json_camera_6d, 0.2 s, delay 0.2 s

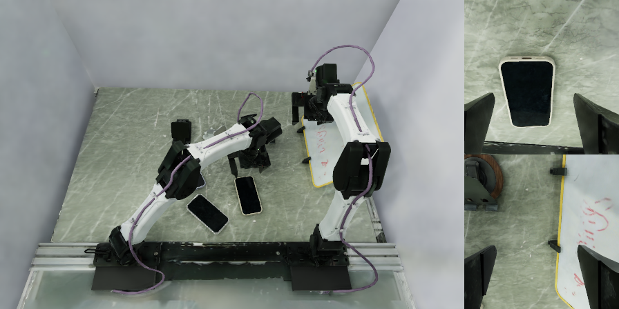R 271 -123 1022, -7 5 100, 100 0 7, 87. L 58 61 1015, -7 36 93, 98 -17 13, 87. Camera 965, 5 -52 -85
{"right": {"position": [0.271, -0.123, 1.022], "rotation": [-0.003, -0.999, 0.050, 0.998, 0.001, 0.069], "gripper": 0.087}, "left": {"position": [0.058, 0.061, 1.015], "rotation": [-0.209, -0.918, 0.336, 0.976, -0.173, 0.135], "gripper": 0.087}}

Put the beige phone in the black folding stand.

{"right": {"position": [0.271, -0.122, 1.022], "rotation": [-0.002, -0.999, 0.050, 0.998, 0.001, 0.069], "gripper": 0.087}, "left": {"position": [0.053, 0.084, 1.026], "rotation": [-0.205, -0.912, 0.355, 0.973, -0.152, 0.173], "gripper": 0.087}}
